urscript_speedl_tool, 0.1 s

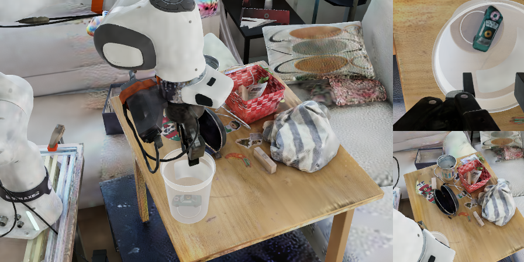R -23 687 705, 5 100 4, -33 -2 94, 39. Camera 867, -1 66 75, 100 1 0

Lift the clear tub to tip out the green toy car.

speedl(in_tool([0.000, 0.000, 0.000, 0.00, 0.00, 0.00]), a=5)
rq_move(140)
